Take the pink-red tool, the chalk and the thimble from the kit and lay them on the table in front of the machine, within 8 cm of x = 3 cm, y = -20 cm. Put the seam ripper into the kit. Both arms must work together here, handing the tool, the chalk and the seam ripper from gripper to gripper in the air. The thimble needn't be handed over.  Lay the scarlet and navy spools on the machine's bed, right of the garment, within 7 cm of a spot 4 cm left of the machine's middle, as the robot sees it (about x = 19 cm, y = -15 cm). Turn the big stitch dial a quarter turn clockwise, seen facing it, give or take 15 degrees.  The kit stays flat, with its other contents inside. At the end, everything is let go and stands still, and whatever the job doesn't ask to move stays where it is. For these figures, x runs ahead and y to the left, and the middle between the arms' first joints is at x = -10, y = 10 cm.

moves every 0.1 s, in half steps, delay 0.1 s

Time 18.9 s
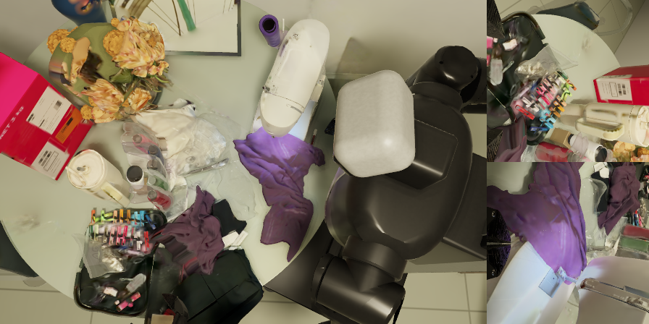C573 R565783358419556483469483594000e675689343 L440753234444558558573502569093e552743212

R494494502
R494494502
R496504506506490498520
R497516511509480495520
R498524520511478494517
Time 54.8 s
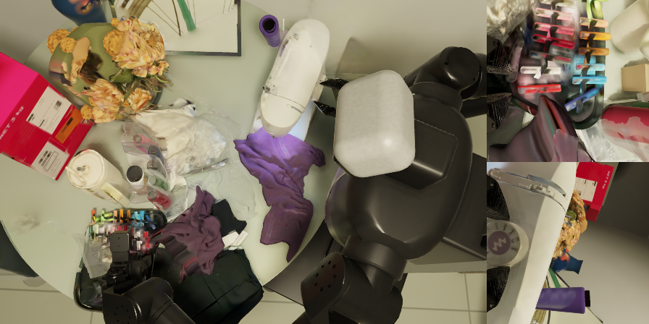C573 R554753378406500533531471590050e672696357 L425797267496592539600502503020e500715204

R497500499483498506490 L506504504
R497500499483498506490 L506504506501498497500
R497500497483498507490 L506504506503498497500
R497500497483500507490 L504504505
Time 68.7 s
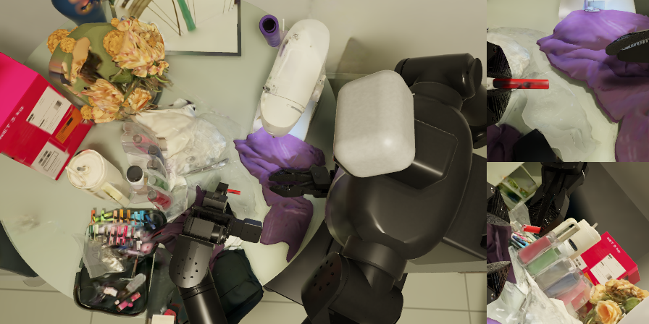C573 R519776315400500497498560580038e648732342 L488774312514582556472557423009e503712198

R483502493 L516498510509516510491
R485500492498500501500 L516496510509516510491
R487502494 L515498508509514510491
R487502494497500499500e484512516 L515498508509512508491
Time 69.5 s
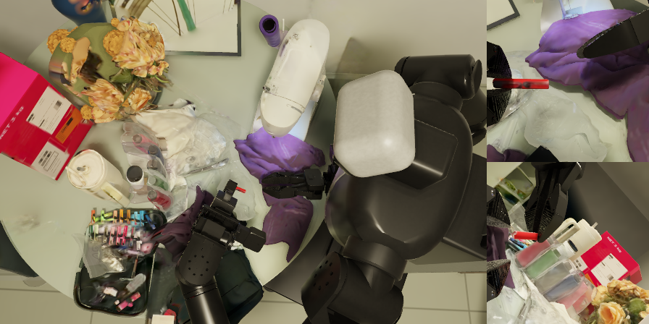C573 R515776314400500498498562578034e644736343 L493774315514577562454560435010e504713198

R492502494 L508498504504508505491
R492502496e488508514 L508498504504506505491
R492500496497498499494e487510519 L510496505506506504491
R492500494498498501494 L510498505506508504491
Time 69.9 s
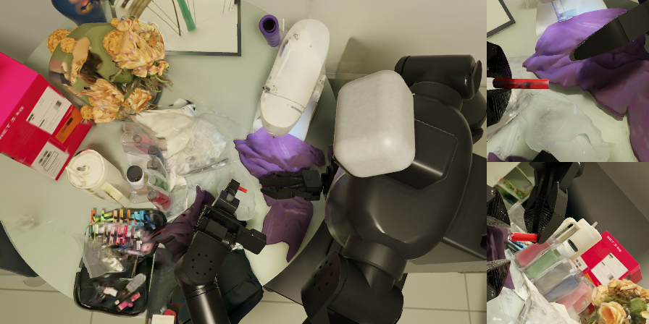C573 R513776314400500498499563578033e642737344 L494774316514576564448561440010e504713198

R492500494498500501495 L509498501504508505491
R492500496 L509498503503508503491
R492500496 L509498503503508503491
R492502494e487508513 L506498504506508504491
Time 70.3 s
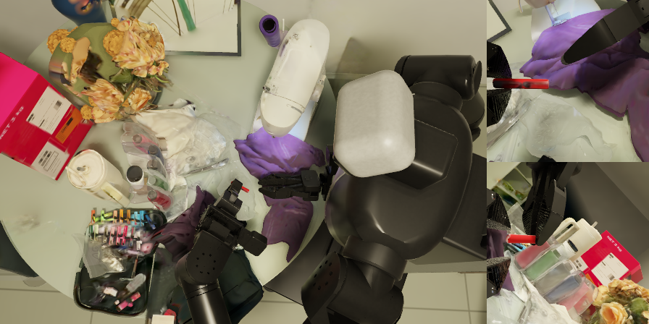C573 R512776313400500498499564577029e641737344 L495774316515575565443560444010e505713198

R492502494e486508515 L506496506506508504491
R494500496 L509498503504506505491
R497500497 L507498502
L506498500
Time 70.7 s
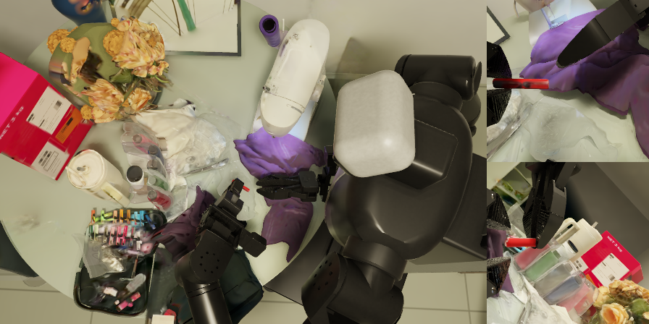C573 R511776313400500498499564577029e640738346 L496774317516573566439560448010e505713198

hold
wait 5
R493502498
R487502498
R483500499499500503500
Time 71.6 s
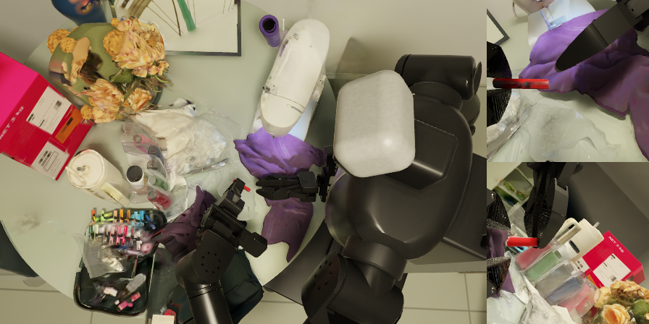C573 R510777312400500498498564577029e639739346 L497773317516573566439560448010e505713197

R484498501
R485498500e485508511
R487498500e485508513
R489498497
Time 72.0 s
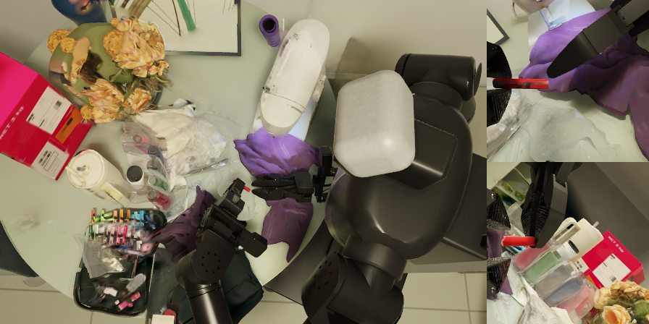C573 R507777312400500498498564577029e636740346 L497773317516573566439560448010e505713197

R489500499
R489500499
R492498501
R492500501
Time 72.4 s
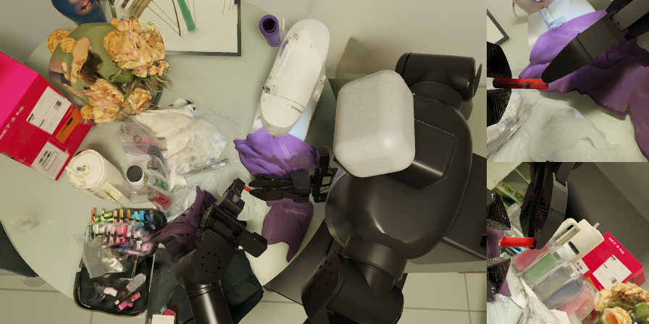C573 R505777312400499498498564577029e634741347 L497773317516573566439560448010e505713197

R492500501e487506511
R491498499e485506513
R493498498
R494498500
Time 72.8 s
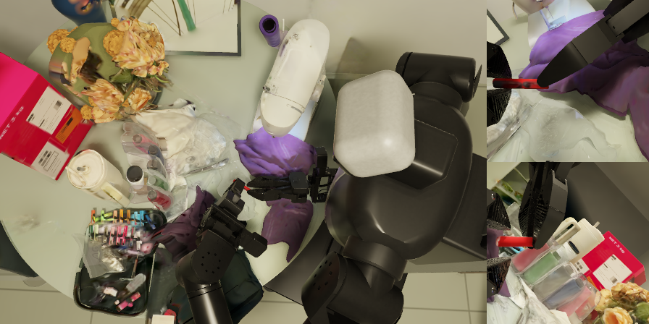C573 R504777312400499498498564577029e633742348 L497773317516573566439560448010e505713197

R492498501499498503500
R491498499
R492500501
R492498501
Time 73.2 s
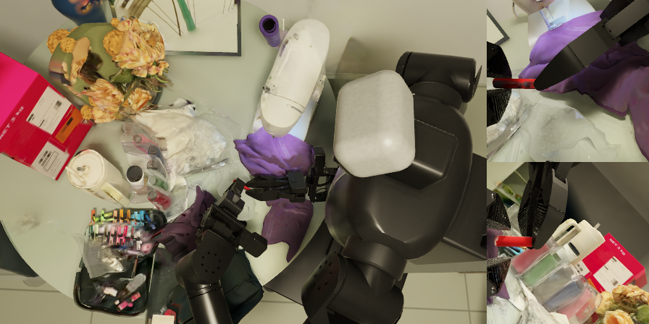C573 R503777312400499497497564577029e631743349 L497773317516573566439560448010e505713197

R494498500
R496498499500500500472
R498500501500502500472e492502509
R498498501500502500480e492502509
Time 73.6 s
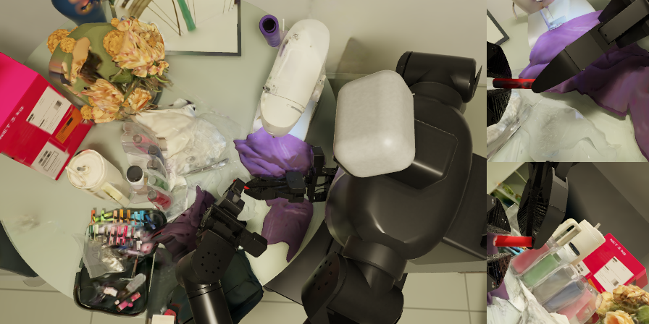C573 R502777312400499497497564577015e631743349 L497773317516573566439560448010e505713197

R500498500500500500491
R500498500500500500492
R500498500500500500491
hold
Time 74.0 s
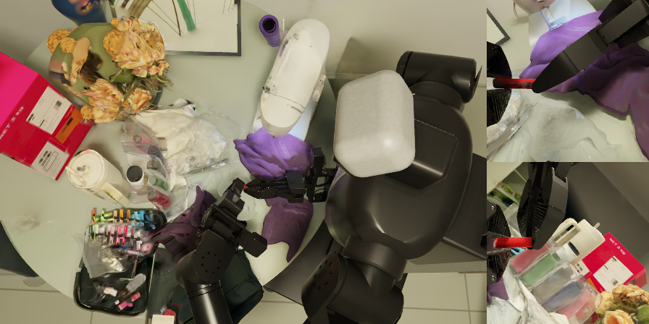C573 R502777312400499497497564577009e630743350 L497773317516573566439560448010e505713197

hold
hold
hold
L500500500500500500519
L500500500500500500519
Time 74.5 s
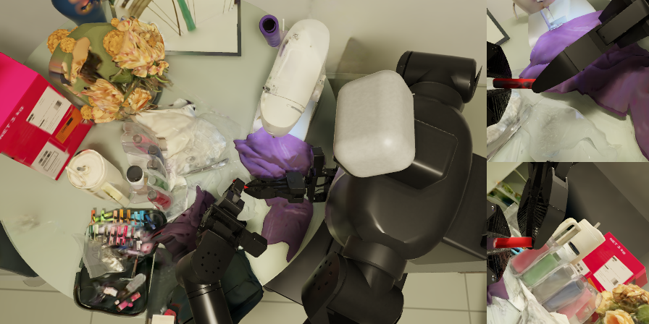C573 R502777312400499497497564577009e630743350 L497773317516573566439560448011e505713197

L500500500500500500515
L498500501500500500506
hold
hold
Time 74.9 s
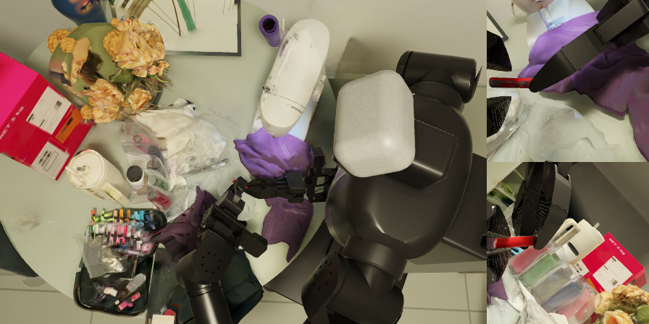C573 R502777312400499497497564577009e630743350 L497774317516573566439560449027e505713197

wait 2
L496490493
L497482484
L495478478
L497480478
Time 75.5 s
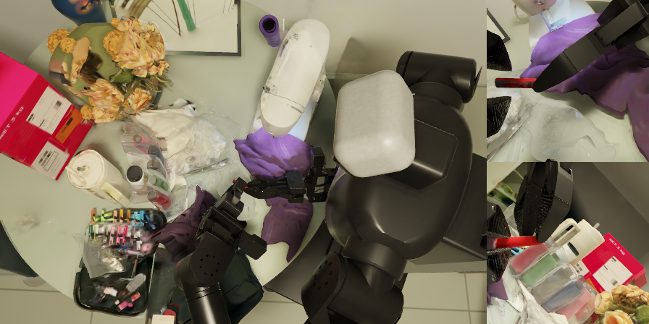C573 R502777312400499497497564577009e630743350 L496771315516573566439560449027e505710195

L498482480
R512500505 L493492485494492494500
R523500507502500499492e511494520 L489500491489482487500
R527502506e512492519 L484504495487480487500
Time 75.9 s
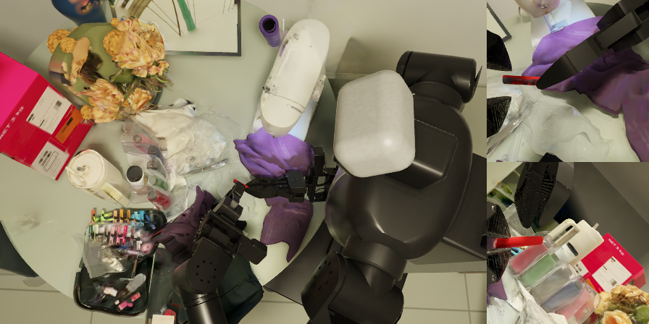C573 R503777313400499497497564577009e631743351 L495768312516575565443560444027e505708193

R526500502504498499492 L486504496487482487500
R529498505 L486502496487480487500
R529500505504500499492 L486502496489482487500
R527500506 L488502495489482487492
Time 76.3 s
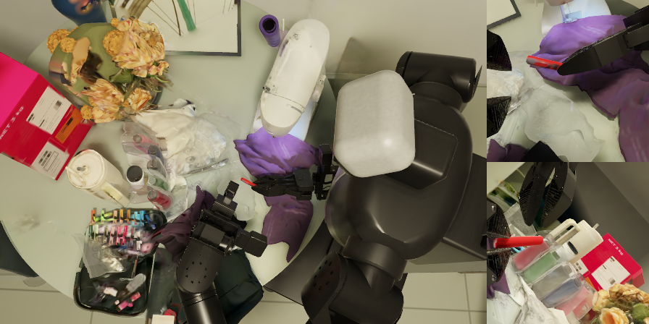C573 R509777314400499497497562579009e634741354 L492769311515579559460560431027e504708195

R528500508504500499492 L484504495487478487492
R527500506 L486504496487482487493
R528500508504500499492 L491502497489484487500
R528500510 L484502497487480487500
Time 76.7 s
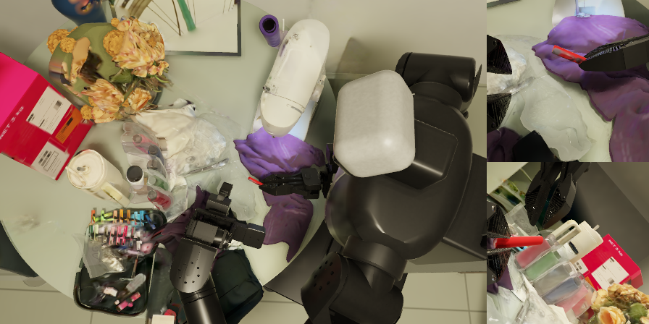C573 R514776314400500496497560580009e637739356 L489770310515583554476556421019e504709196

R526502510504500499492 L486502496487480487500
R526500508 L489502497489482487500
R528498510504500501492 L488502495487480485500
R526500508 L488502495487482487500
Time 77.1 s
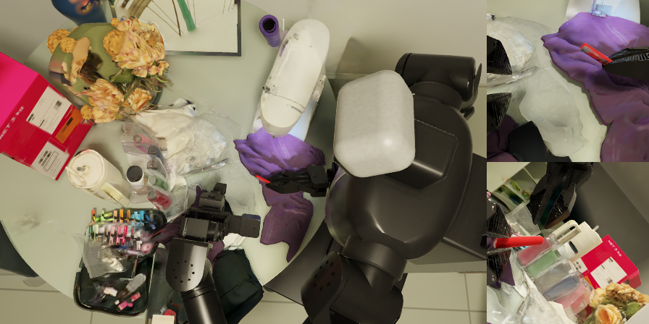C573 R520776316400500495496558581009e640737358 L486770308516586548494549413019e503710197

R526502508504500499492 L489500497490482489500
R528502508506500498492 L486502496489480487500
R526500508 L489502497489482487500
R526500510504500499492 L487502498489480487500
